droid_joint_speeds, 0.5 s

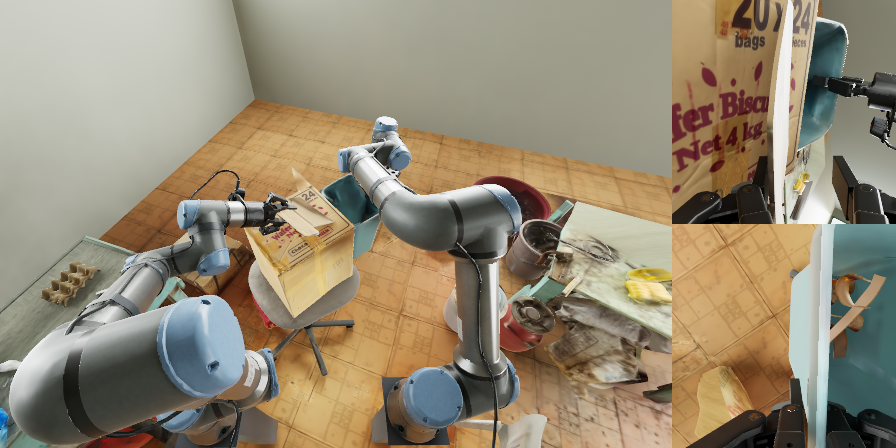R joints -76 -126 -70 -76 97 156, 718 -202 249, -8 11 -99, -59 79 14, 7. L joints -71 -82 -132 -36 33 -34, 503 76 385, 45 -73 -51, 40 -34 85, 45. Camera -109 -67 1075, 64 0 -77, -1 -100 -1

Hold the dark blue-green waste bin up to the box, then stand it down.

[0.00, 0.00, 0.00, 0.00, 0.00, 0.00, 1.00, 0.00, 0.00, 0.00, 0.00, 0.00, 0.00, 0.00]
